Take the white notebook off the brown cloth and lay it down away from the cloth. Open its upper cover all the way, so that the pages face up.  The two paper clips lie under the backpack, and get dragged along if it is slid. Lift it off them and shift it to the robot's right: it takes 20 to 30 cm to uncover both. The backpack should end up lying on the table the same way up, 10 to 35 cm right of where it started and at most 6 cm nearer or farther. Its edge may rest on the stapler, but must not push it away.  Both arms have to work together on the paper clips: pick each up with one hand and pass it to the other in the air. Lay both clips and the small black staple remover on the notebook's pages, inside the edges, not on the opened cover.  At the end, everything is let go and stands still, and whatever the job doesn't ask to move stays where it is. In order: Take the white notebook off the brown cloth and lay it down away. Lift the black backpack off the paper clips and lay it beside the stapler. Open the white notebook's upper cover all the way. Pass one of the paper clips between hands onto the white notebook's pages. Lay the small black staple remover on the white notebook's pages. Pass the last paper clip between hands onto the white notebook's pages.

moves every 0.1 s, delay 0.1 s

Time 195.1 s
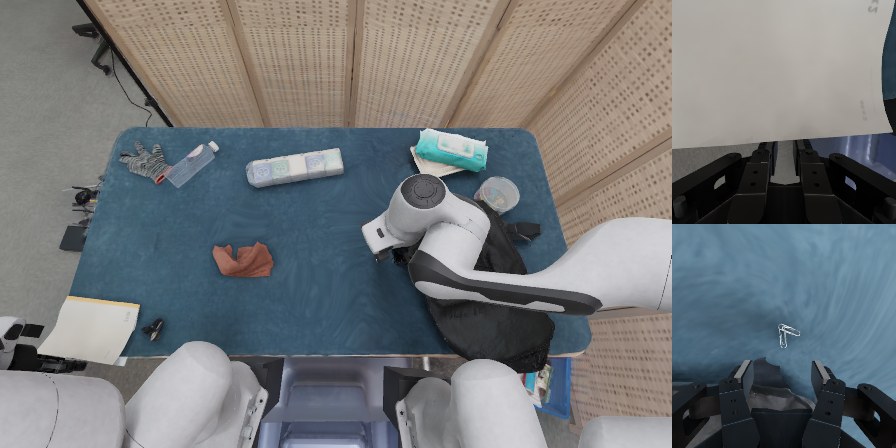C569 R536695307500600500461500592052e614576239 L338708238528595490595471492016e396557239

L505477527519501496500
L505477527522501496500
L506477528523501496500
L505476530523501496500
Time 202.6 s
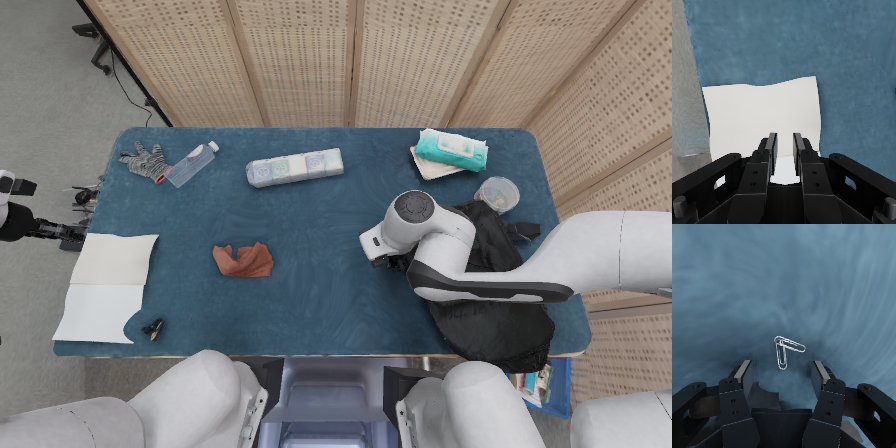C569 R535711307500600500464500593052e613582249 L345669309515598510598486488016e416549237

hold
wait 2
R500499498500500500460
R500500498500500500460
R500500498500500500460
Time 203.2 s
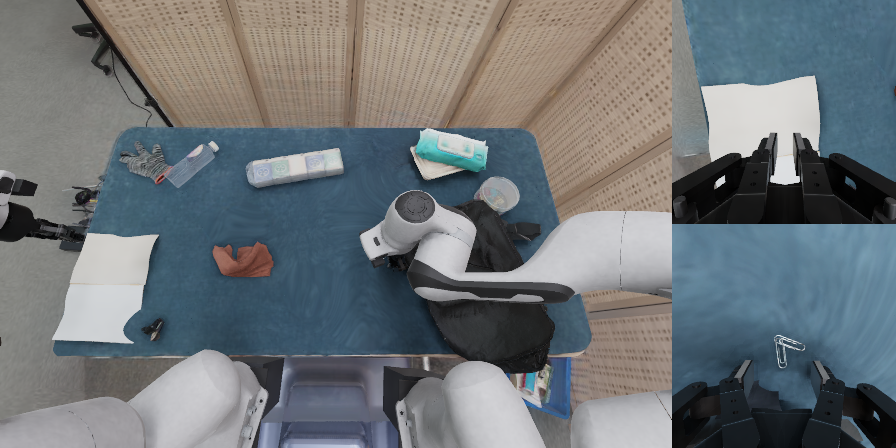C569 R535710307500600500464500593043e613581249 L345669309515598510598486488016e416549237

R500500498500500500464
R500500499500500500480
R501501500500500500488
R501501500500500500494
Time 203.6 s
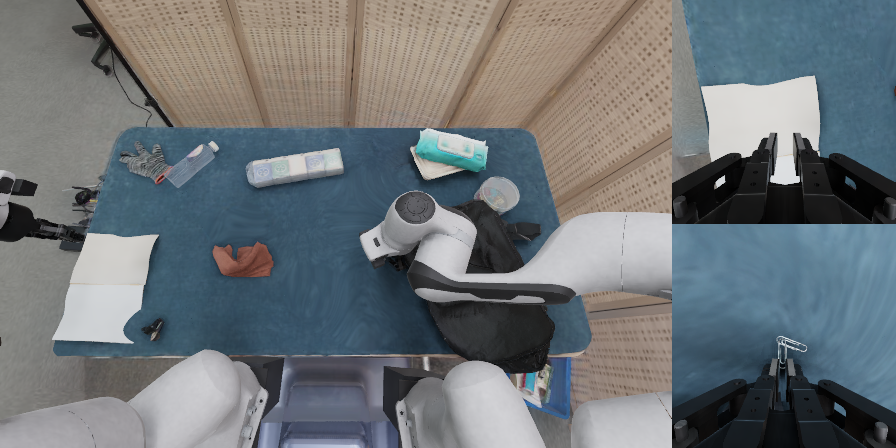C569 R535710306500600500464500593006e613581248 L345669309515598510598486488016e416549237

R501501500500500500494
R501501500500500500494
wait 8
R502499501
R504497502
R506490502
R507484503
R503470502
R497459499
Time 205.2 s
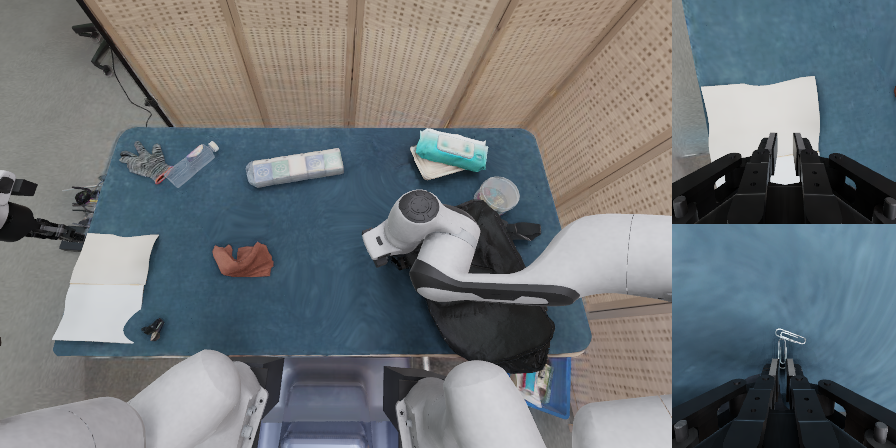C569 R537709308499600501465499594006e614581246 L345669309515598510598486488016e416549237

R480457495490508505494
R466460493481517511494
R452466493473524516494
R443469497470527520494
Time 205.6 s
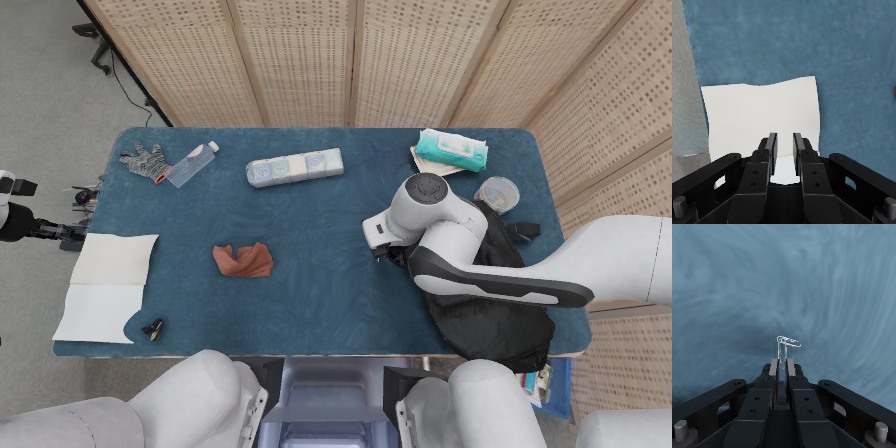C569 R532698306492599492475506597006e615580242 L345669309515598510598486488016e416549237

R435471500468530523494 L528499501499500489500
R429471500466531525494 L557499502498500477500
R427472498465532526494 L582497502496501467500
R427472498464532527494 L591495503496503463500
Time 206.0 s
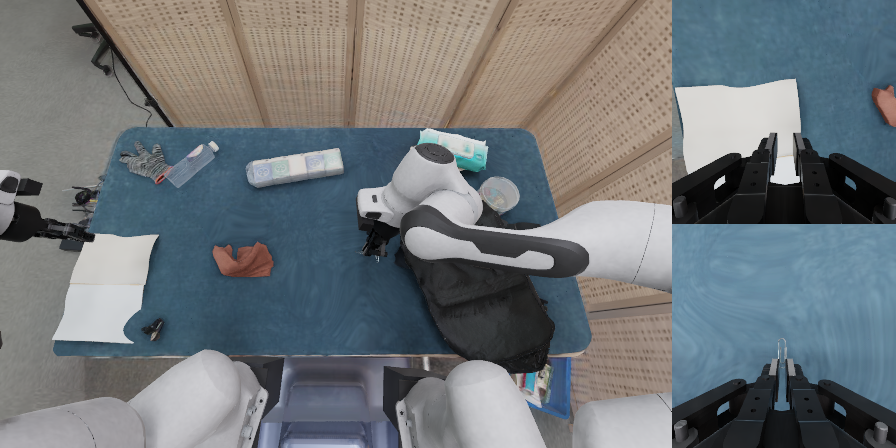C569 R517690305468590472501530595006e617587248 L355670309528596509596473490016e417549237

R427470498464532527494e520574524 L592494504496503462506
R426468500465533527494e519575519 L591494504496503462506
R426466502465534527494 L589497504495503462507
R426465503465534528494 L589501504495504461500
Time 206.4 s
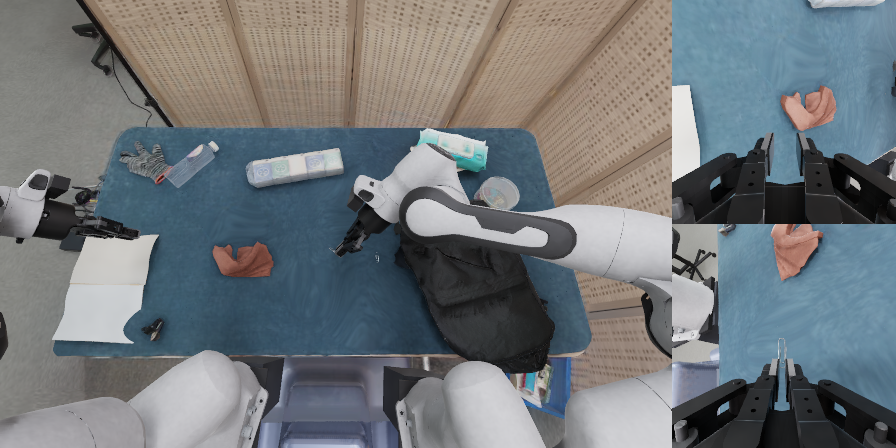C569 R499684303438568461519561577006e622603253 L384666310562578506578438492022e417550238

R427465501465533528494 L590504504495504461500
R428464499465533528494 L590505504495503461500
R430463498465533527494 L590504504495503460500
R432463498465533527494 L590503503495503460500
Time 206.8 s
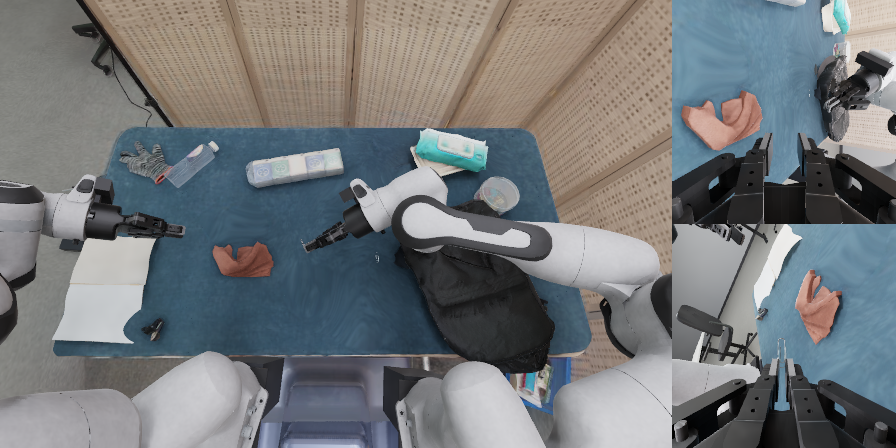C569 R477676304410534473521588542006e625624256 L416665311590544501544410496024e413553246

R439465499467530525494 L581502502496503463506
R446468500470527523494e480571513 L572503502497503467506
R458474502476521519494e479560511 L554503502498502474505
R468481504481516514494 L539502502498502480500
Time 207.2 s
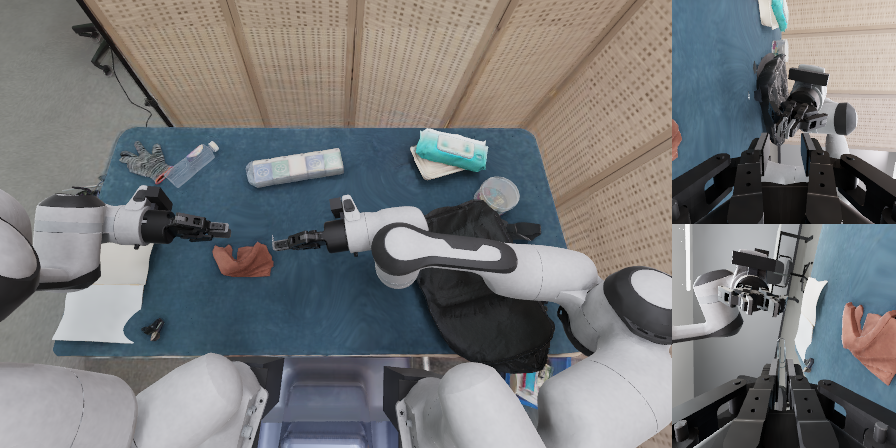C569 R463669303401511491510599514006e623639259 L438665311599514499514401499030e410557254

R481488505489510509494 L521501502499501487500
R490494506494506505494 L508500502500501492500
R496495506497504503494 L501500501501501495500
R498495506498503502494 L499499501502501497500
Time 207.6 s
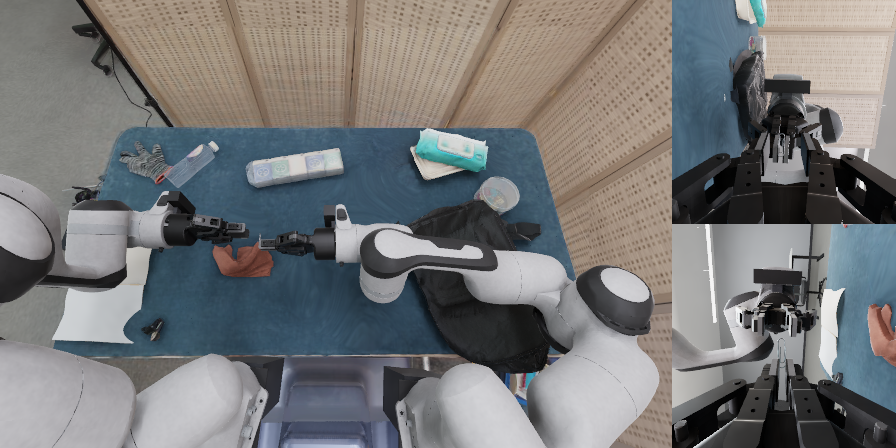C569 R457666303400502500502600501006e619648261 L445665311600503498503400502030e408560260

R498494506 L499500502502501497500
R497494505 L499500502502501497500
R497495504 L498501502
R497496502 L498502502
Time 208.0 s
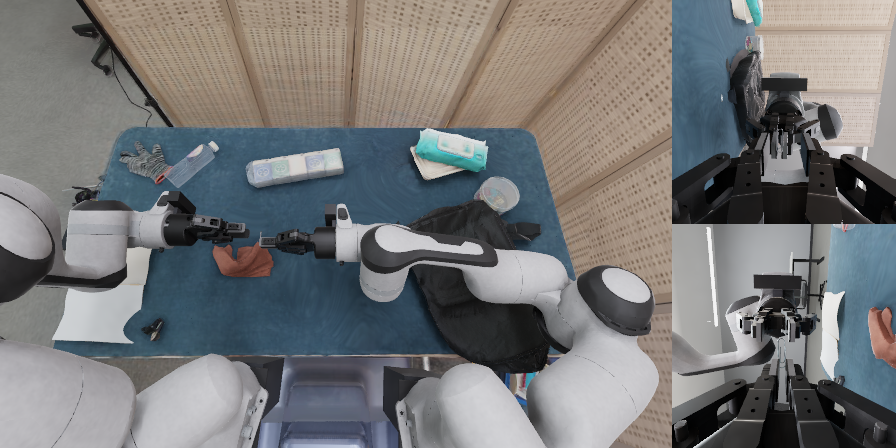C569 R457666304400501502501600500006e619648261 L446664310600501498501400500030e408560260

R496497500 L498503502
R496498499 L499503502
R496498498 L500502501
R497498499
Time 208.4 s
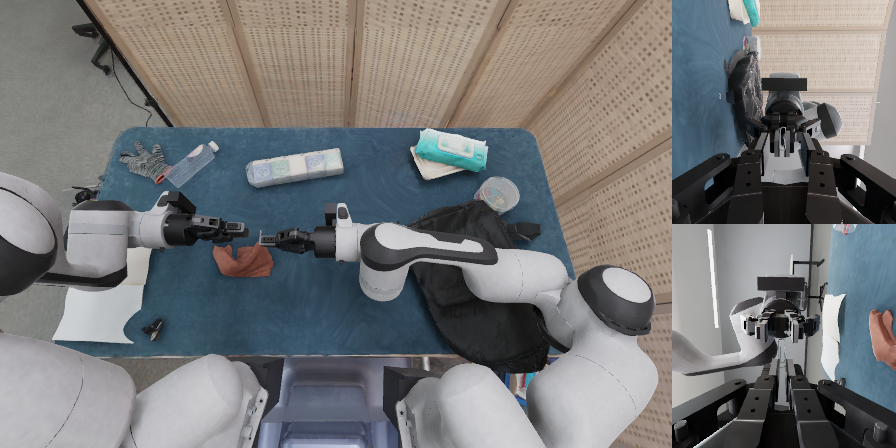C569 R457665304400501503501600500006e619648261 L445665311600500498500400500030e407561262

R498498499
R499498500
R499498500 L499498499
R499498500 L499498499
R499498500
R499498500
R499498500
R499498500
R499498500
R499498500
R499498500 L511500499
R499498500 L522501499
R499498500 L532502498
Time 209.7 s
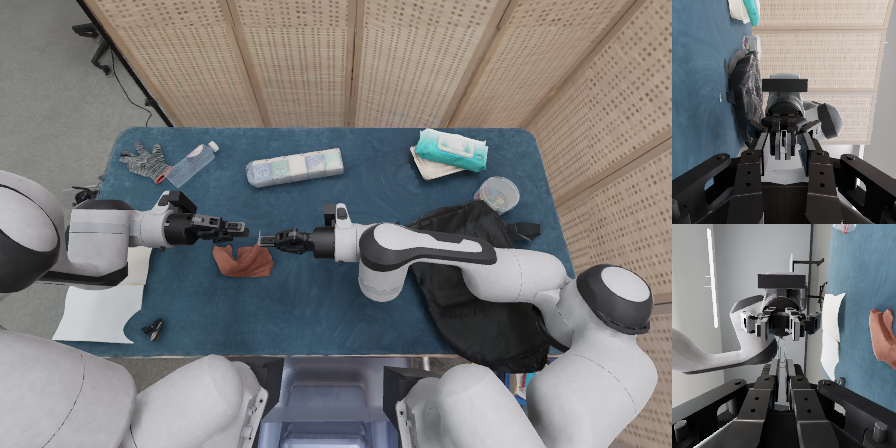C569 R457666304400501502501600501006e618648262 L446665311600499497499400500030e408562262

R499498500 L540503498
R499497500 L532504497
R499497500 L521505497500499503500
R498497499 L510504497500498503500
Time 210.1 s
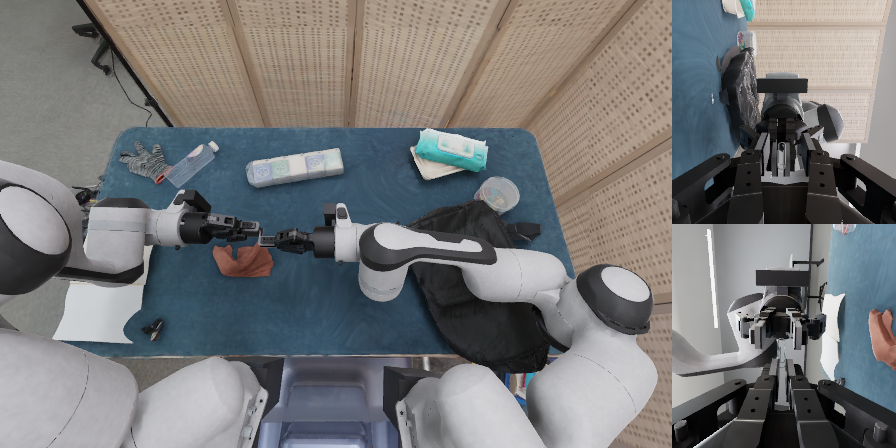C569 R457666304400501502501600501006e618648262 L454665311600497495497400500030e410561263

R498497499 L504504498500497503500
R498497499 L503503499500497503500
R498497499 L503504499500497502500
R498497499 L503502498
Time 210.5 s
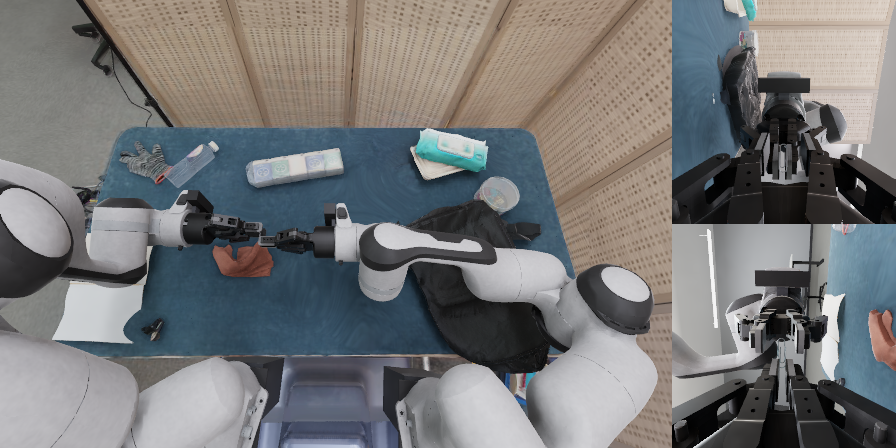C569 R457666305400501503501600501006e618648262 L455666311600499496499400500030e411561263

R498497499 L502501498
R498497499
R498497499
R498497499
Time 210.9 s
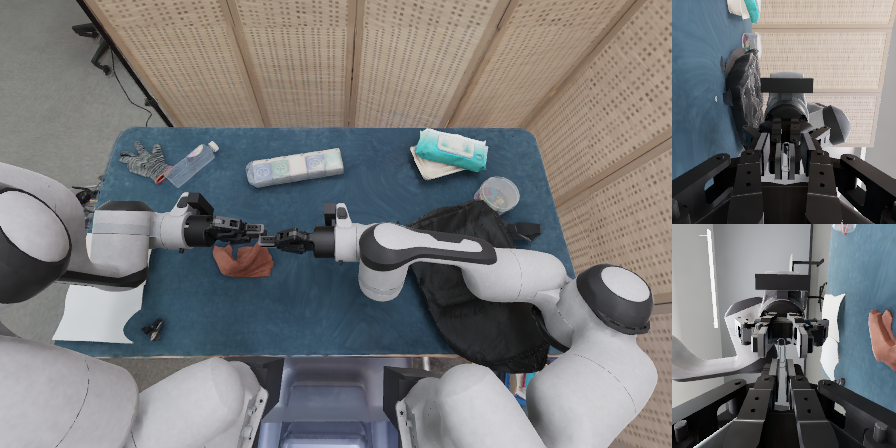C569 R457666305400501503501600501006e618648262 L456666310600500498500400500030e412560262

R498497499
R498497499
R498497499
R498497499 L500501501500501500470
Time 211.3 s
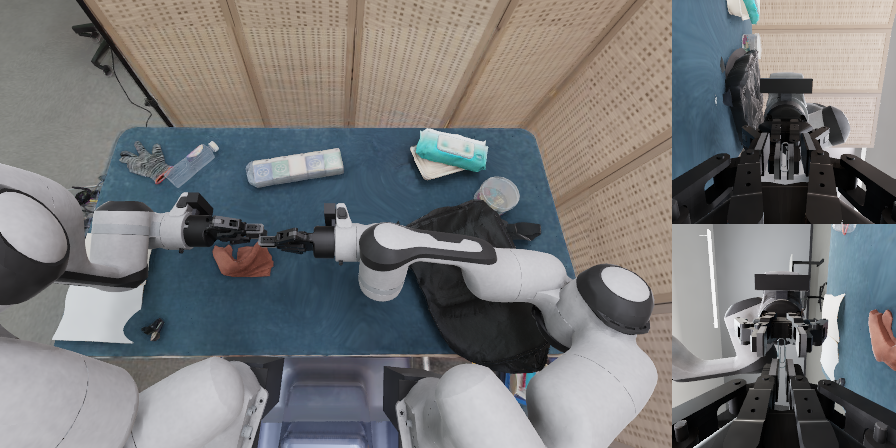C569 R457666305400501503501600501006e618648262 L456666310600500498500400500030e411560261

R498497499 L500501501500501500470
R498497499 L500501501500501500473
R498497499 L500501501500500500489
R498498499 L500500501500501500494
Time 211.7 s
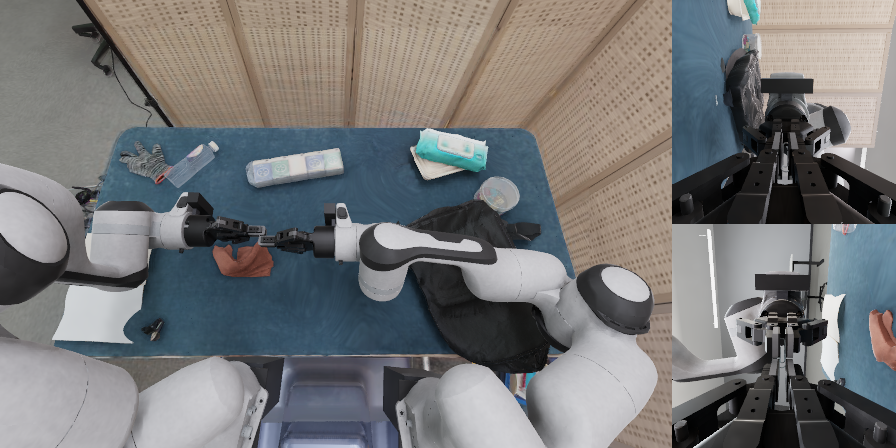C569 R457666305400501503501600501006e618648262 L456666311600500498500400500006e411560261

R498498499 L500500501499501500494
R498497499 L500500501499500500494
R498497498
R498497498
R498497498
R498497498
R498497498
R498497498
R498497498
R498497498
R498497498
R498497498
R498498498
R498498498
R498498498
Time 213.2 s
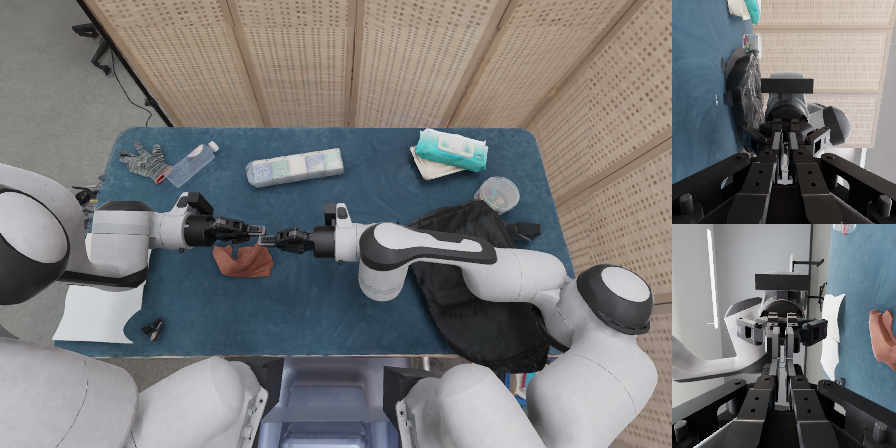C569 R457666305400501503501600500006e618648261 L456666311600500498500400501006e411560261

R498498498
R498497498
R498498498
R498498498
R498498498500500501516
R498498498500500501516
R498498498500500501516
R498498499499500501506
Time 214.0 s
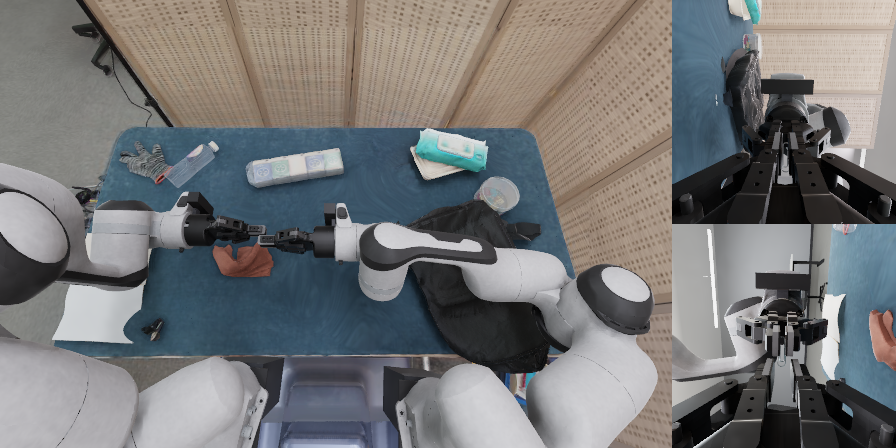C569 R457665304400501502501600501022e618648261 L456666311600500498500400501006e412560261

R498498499 L500501498
R499498499 L500501497
R499498499 L500501497
R499498499 L500501497
R499497499 L500501497
R499497499 L500501497
R499497500 L501501497
R499497500 L501501497
R499497500 L501500497
R518498500 L481500498
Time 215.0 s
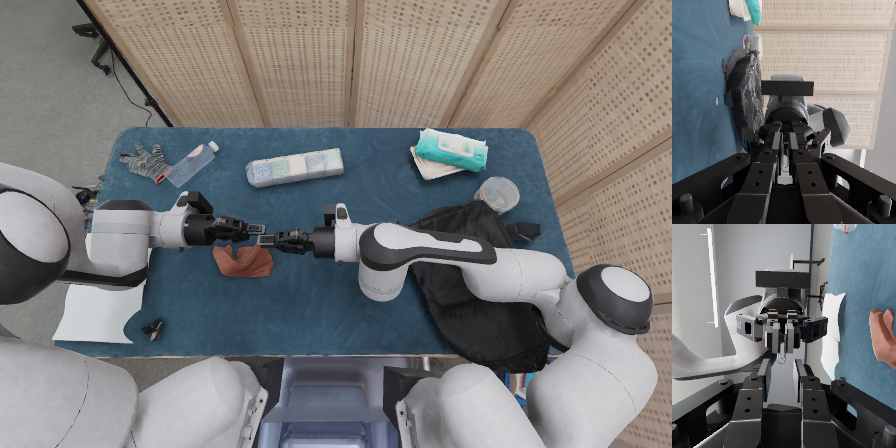C569 R457666304400501502501600501022e619648260 L456666311600500498500400502006e411560261

R537499500 L462500499
R557508500499500486505 L441506492501501508494
R572520501500501471505 L426512487502502515494
R582537501502500454509 L417517481501502524494
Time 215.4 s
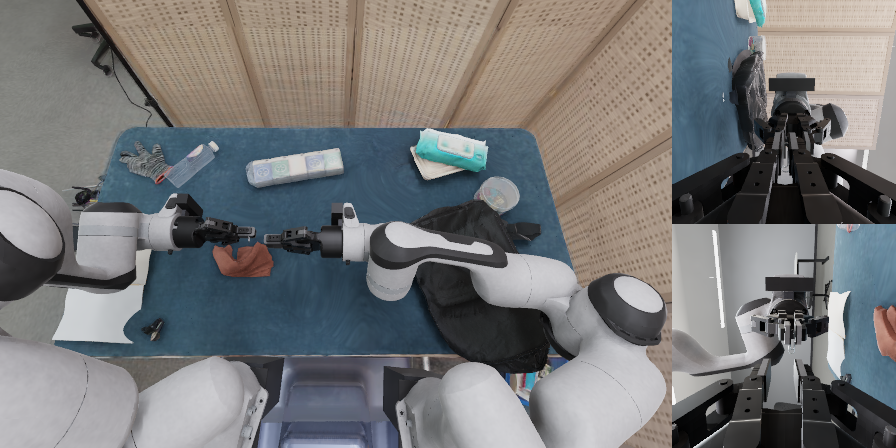C569 R462662304400498502497600497024e622646256 L447667310600504499504400501006e410560260

R591560499504498437505 L415520478501502530494
R599580496504496423509 L416520476501501534494
R609591496504495413505e426235458 L418517475501501536494
R622598497503495405509e391231447 L418515474501501537494
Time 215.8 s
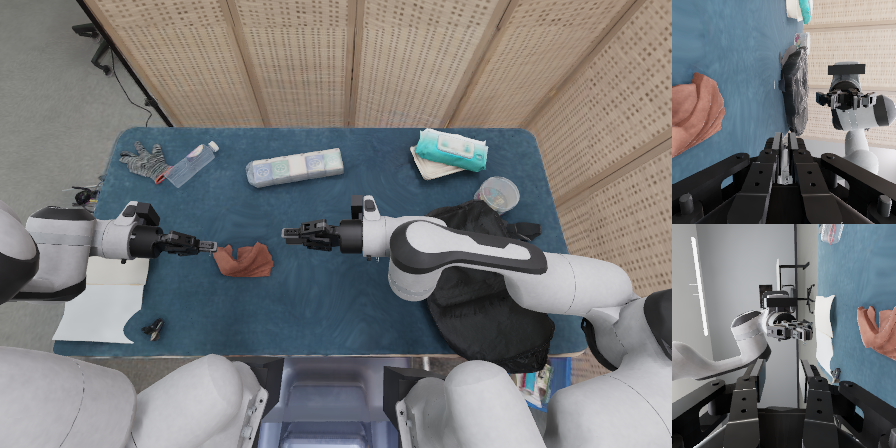C569 R474660305401515504515599496036e628625249 L419676302594534498534406500006e408558254

R636602497502496397505e355234437 L418515473501500537494
R649607497502497390509e320244430 L418515473500500537494
R661613495501498383505e287260428 L419516471500499536494
R666615494500499380508e267284431 L420517470500499536494
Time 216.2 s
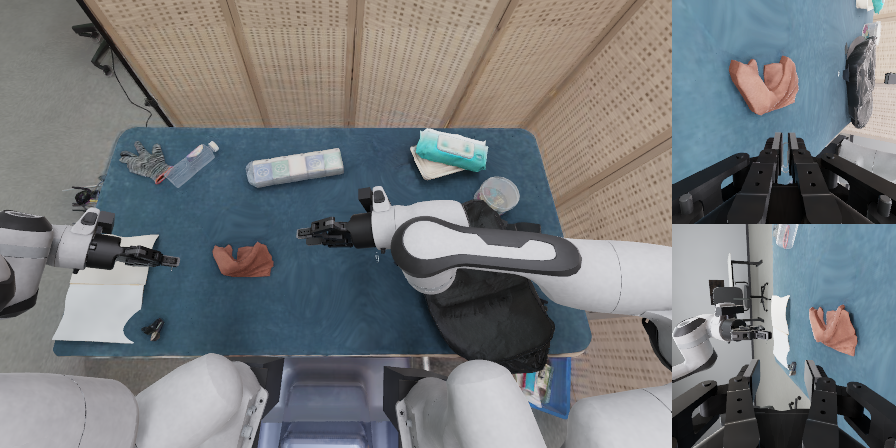C569 R482664306408538502538592498043e625600245 L397682296579561497561421498006e410554248

R670618492499500378500e252309437 L421517470500499536494
R665618489498500382505e253336447 L421516470500498536494
R660617487497501387500e257362457 L421515470500498536494
R648612485496502396500e272386467 L420514470500498536494
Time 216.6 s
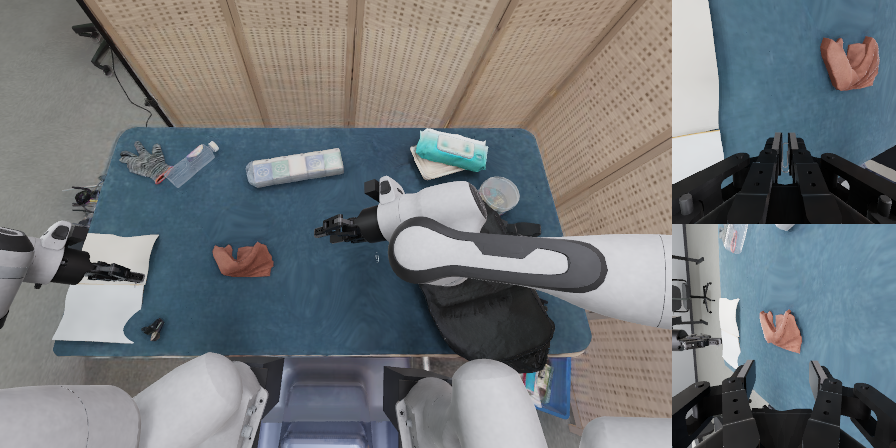C569 R494668308425566504566575501049e613575236 L372690288553585498585447497006e411552243

R637606485495502407500e290409477 L420513470500498535494
R624599485495503418500e310431486 L421513471501498535494
R611589487495503430500e332449495 L421514472501498535494
R596576490496502442500 L440519479501499527494
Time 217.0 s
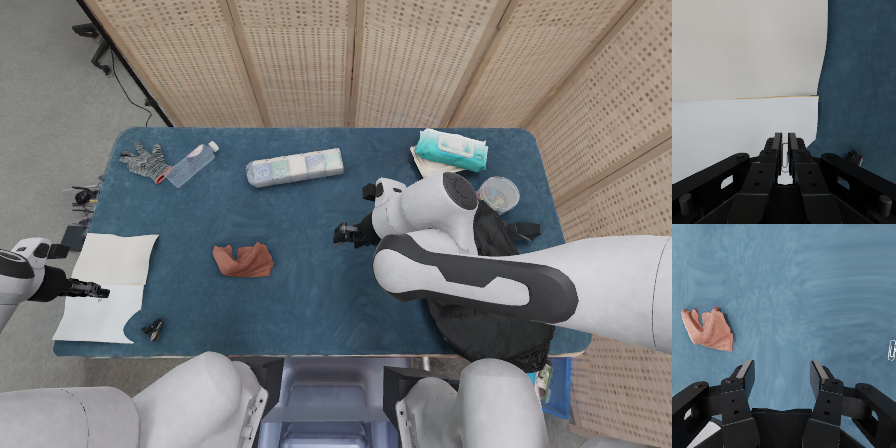C569 R507678306457590504590543500050e592556229 L348696279520598499598480497006e410552241

R581562494497501454500 L458525486500499518494
R568549497497501464500 L476531493499500510494
R561540498498501470500 L485534498499500506494
R557535499498501473500 L490526502500500504494
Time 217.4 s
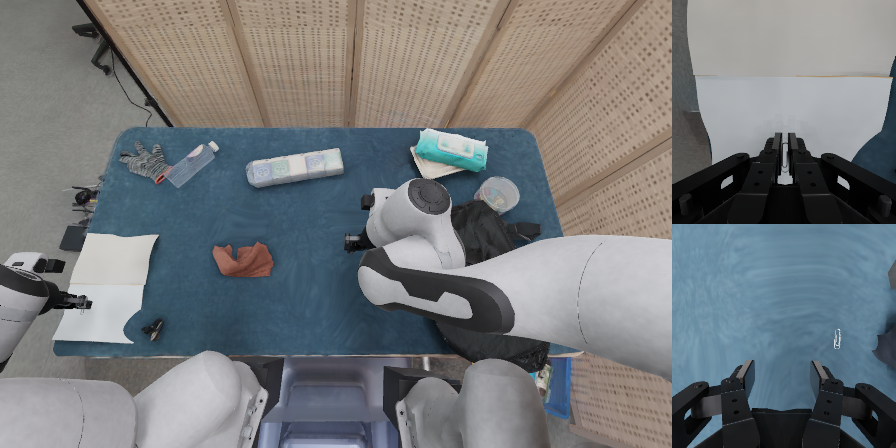C569 R515686304478597503597522499050e575550228 L337703274503600499600497498006e406554244

R555534499498501474500 L491515505501500503494
R552534498497500475500 L490505506502500503494
R548533498498500476500 L488498507502499503494
R545532498498500477500 L488496507503499503494
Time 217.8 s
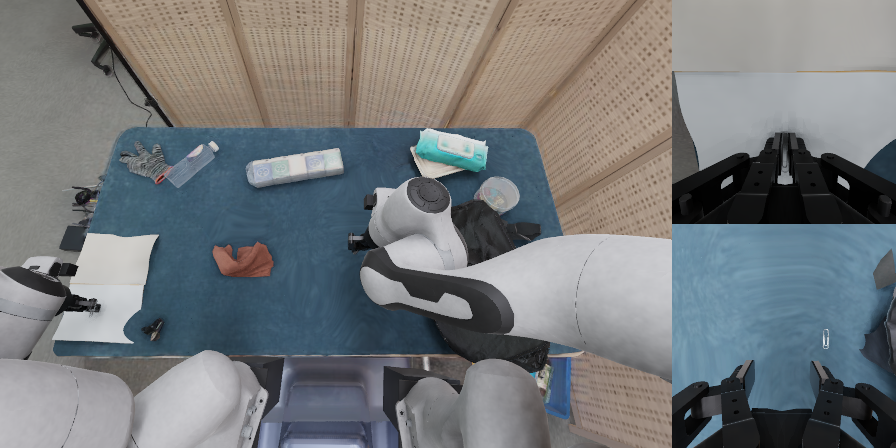C569 R519688304483598502598517498050e572550228 L337709273502600497600498497006e403557249

R541530497499500479500 L489496507503499503494
R538527497498500482500 L491497505502499502516
R535524497498500484500 L495499503501500501516
R531520497499500487500 L498500502501500500516
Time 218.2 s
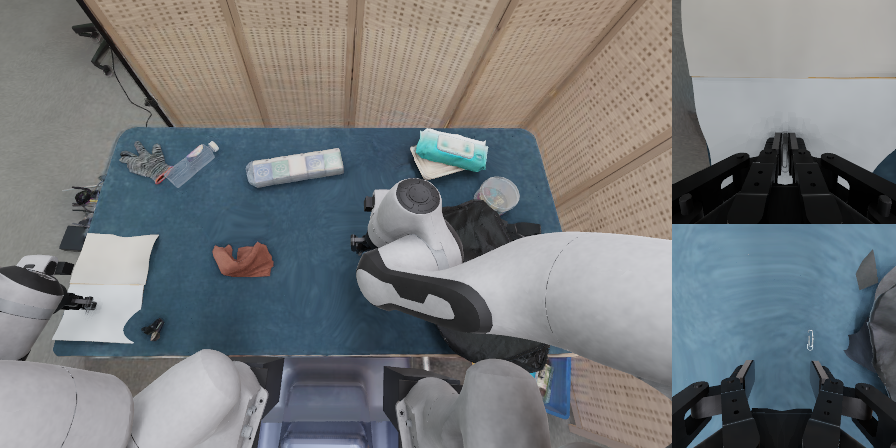C569 R523691304491600502600509498050e566549229 L335708274500600499600500498018e402557248

R525517497499500490500
R520513497499500492500
R515510498499500494500
R510506498499500496500
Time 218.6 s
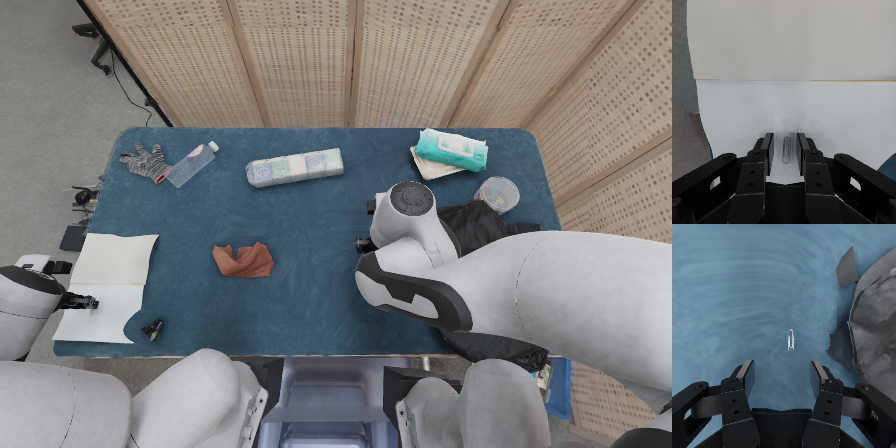C569 R527694304498600501600502498050e561549230 L334708275500600500600500498022e402557248

R505503499
hold
R498499500
R497499500
